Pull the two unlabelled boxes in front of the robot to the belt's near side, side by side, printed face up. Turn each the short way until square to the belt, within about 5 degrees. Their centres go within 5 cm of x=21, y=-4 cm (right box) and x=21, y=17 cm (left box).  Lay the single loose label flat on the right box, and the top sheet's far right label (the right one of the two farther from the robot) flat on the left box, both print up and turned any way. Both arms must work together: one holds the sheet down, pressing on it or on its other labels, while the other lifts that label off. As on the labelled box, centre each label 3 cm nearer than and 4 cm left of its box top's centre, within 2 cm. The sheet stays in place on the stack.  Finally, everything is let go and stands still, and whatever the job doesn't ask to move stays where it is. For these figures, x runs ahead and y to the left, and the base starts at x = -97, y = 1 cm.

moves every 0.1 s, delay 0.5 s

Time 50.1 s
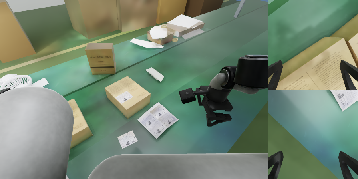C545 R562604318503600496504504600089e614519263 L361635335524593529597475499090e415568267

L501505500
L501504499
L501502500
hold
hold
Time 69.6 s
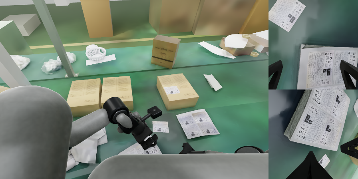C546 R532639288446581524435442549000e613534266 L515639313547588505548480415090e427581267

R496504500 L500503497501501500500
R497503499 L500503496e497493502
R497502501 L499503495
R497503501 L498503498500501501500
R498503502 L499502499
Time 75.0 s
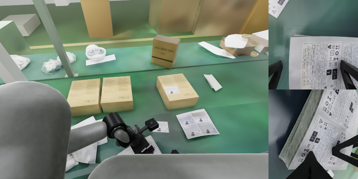C546 R526651289444579525436439546000e610549271 L512652308547588505547481414090e424576268

R504505496 L495493510510500506494
R504505496 L494493511510500506500
R504505496 L494494509510500506494
R504505496 L494494509510500506495
R504505496 L495496507506500504500
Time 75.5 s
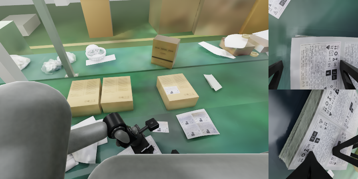C546 R525651289444579525436439546000e610549271 L512651310544589511547488412084e424576268

R504505496 L495498505503499502500
R504505496 L497499502502499501495
R504505496 L498500499501499501495
R504505496 L499501498501500501494
R504505496 L500501497501500501494
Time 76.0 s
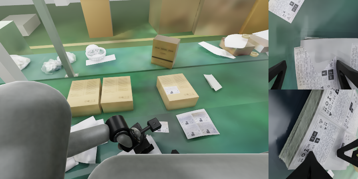C546 R525651289444579525436439546000e610549271 L511649312539590522547501412077e425576267

R504505496 L499501499501500501494e502507494
R504505496 L498501500501499501494e502506494
R504505496 L498501500500499501494
R504505496 L498501501500500501495
R504505496 L497501502
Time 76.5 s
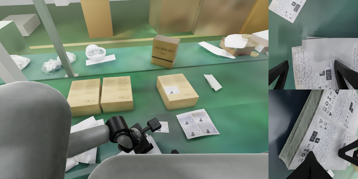C546 R525651289444579525436439546000e610549271 L511649312538590523547503412067e425577267

R504505496 L497501501
R504505496 L497501501
R504505496 L497501501500499501495
R504505496 L497501501500499501495
R504505496 L497501502500500501495
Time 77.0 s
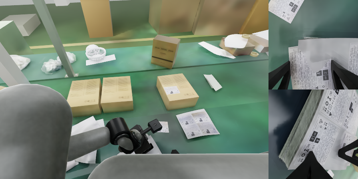C546 R525651289444579525436439546000e610549271 L511649311538589523547503412060e425578266

R504505496 L497501502500500501507
R504505496 L497501502
R504505496 L497501502
R504505496 L497501502
R504505496 L497501502
R504505496 L497501502
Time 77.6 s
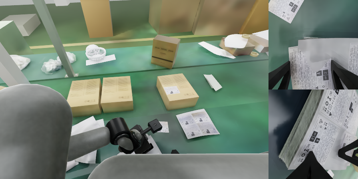C546 R525651289444579525436439546000e610549271 L511649311538589523547503412060e425578266

R504505496 L497501502
R504505496 L497498502
R504505496 L497495502
R504505496 L497492503
R504505496 L497490503
R504505496 L499485507e500500500
R504505496 L499480511e500499502
R504505496 L500479513
R504505496 L500479511
R504505496 L500485509
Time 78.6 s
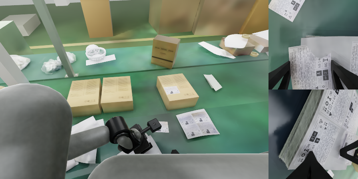C546 R525651289444579525436439546000e610549271 L510648312537590523547503412060e424578266

R504505496 L502492503
R504505496 L503498497
R504505496 L502498496
R504505496 L502498496
R504505496 L502498496
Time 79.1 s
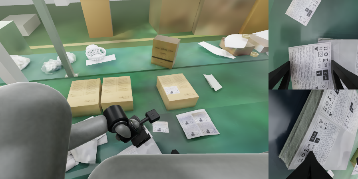C546 R525651289444579525436439546000e610549271 L508640319536590525548506412060e424576268

R504505496 L502498498
R504505496 L502499499
R504505496 L501499499
R504505496
R504505496
R504505496
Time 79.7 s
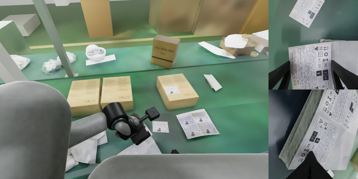C546 R525651289444579525436439546000e610549271 L508639319536590524547504412060e424576268

R504505496
R504505496 L501498504501499500500e502502500
R504505496 L502494515503497499500e504506501
R504505496 L502488532507494498500e508510502
R504505496 L500482548510490497500e511514503
R504505496 L497478558512487495500e515519503
R504505496 L490475566513483495500e518522502
R504505496 L481472569513480495500e521524501
R504505496 L470469569512477494500e524525500
R504505496 L457471565511475493500e525524498
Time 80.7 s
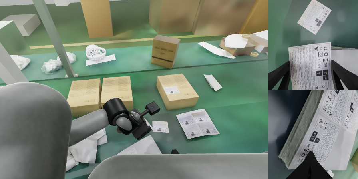C546 R525651289444579525436439546000e610549271 L509633332538585536556509418060e428581269

R504505496 L445476556509473493500e526523496
R504505496 L435484545506471493500e527522495
R504505496 L427492533504470493500e528521494
R504505496 L422500520502470493500e527519493
R504505496 L423510506500471493500e525516492
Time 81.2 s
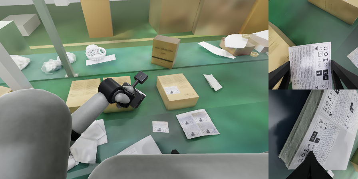C546 R525651289444579525436439546000e610549271 L494617367527570566584516448060e438592269

R504505496 L428516496498474494500e523513492
R504505496 L437520488497477495500e521511493
R504505496 L449519486497481495500e518508494
R504505496 L463517486497486497500e513505496
R504505496 L477512490497491499500e508503497
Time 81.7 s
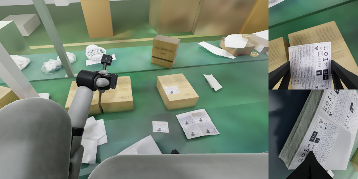C546 R526651289444579525436439546000e610549271 L459614380501564577600507493060e449601267

R504505496 L490506495499496500500e504501499
R504505496 L495502498
R504505496 L496500499
R504505496 L496499500
R504505496 L496499500
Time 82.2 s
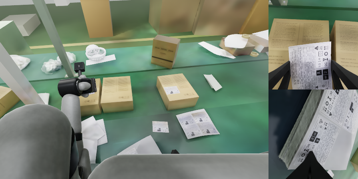C546 R526651289444579525436439546000e610549271 L436622374485568572598499521060e457605264

R504505496 L497498501
R504505496 L498498501
R504505496
R504505496
R504505496
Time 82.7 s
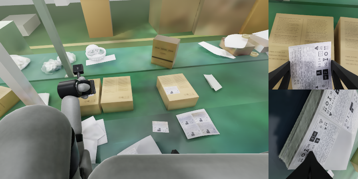C546 R526651289444579525436439546000e610549271 L435623373484568571597500522060e458606264

R504505496
R504505496
R504505496
R504505496
R504502496 L486504501495496499500
R504499496 L471508503491493497500
R504497496 L467506505491492497500
R502494497 L471506506491493497500e501485528
R502491497 L473512505489494496500e500483529
R501492497 L482509505492496496500
R504488500 L493510504494499497500
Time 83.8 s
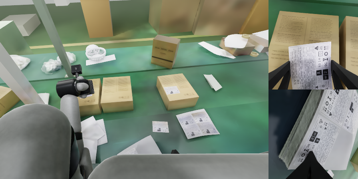C546 R525651289444579525436439546000e611549271 L429626373481573565596500528060e458604267

R509483502 L500517501493500497500
R517480507 L501515499495500498500
R523480511 L502509499
R525480513 L502505500
R524479514 L501506500
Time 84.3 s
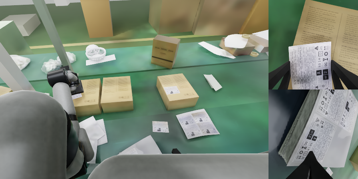C546 R527648289445579525435440547000e612545270 L417631376479583552593500538060e456598278

R513485510 L502504500500501499514
R504492506 L503502500
R498496499 L503502499500501500495e505500501
R497497498 L502502500500501500494e505500501
R496497498 L505502500500501498494
